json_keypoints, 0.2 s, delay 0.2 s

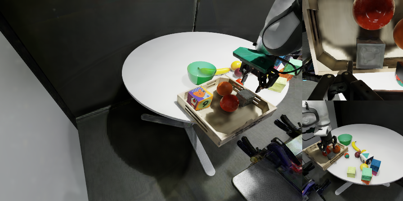R 428 -29 103, 0 -1 -100, 100 -5 0, 72. Camera 145 538 554, 66 -25 -71, -42 -90 -8
{"arm": {"points": [427.2, -27.7, 223.5, 381.8, -26.4, 103.3, 473.4, -30.8, 103.6]}}

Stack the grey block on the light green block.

{"arm": {"points": [426.6, -28.1, 192.5, 381.1, -26.8, 72.3, 473.1, -31.0, 72.7]}}
